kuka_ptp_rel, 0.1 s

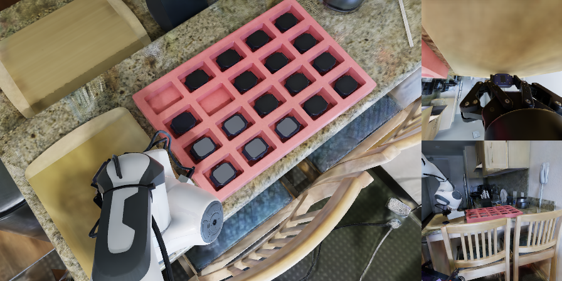R joints 35 -2 -24 -141 92 142 -129, 530 200 41, 38 71 -59, -88 48 0, 61. Camera 308 -38 848, 35 0 -94, 0 -100 0

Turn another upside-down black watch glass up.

GRIP(50.1)
